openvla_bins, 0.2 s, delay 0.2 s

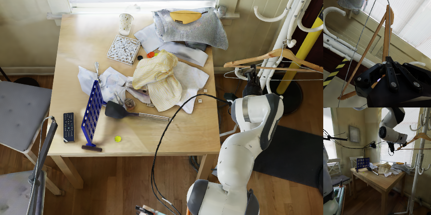R 385 -168 1593, 15 -84 53, -52 -52 -68, 3. Camera 1835, 0 -45 -89

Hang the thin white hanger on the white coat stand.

128 128 128 128 128 128 1
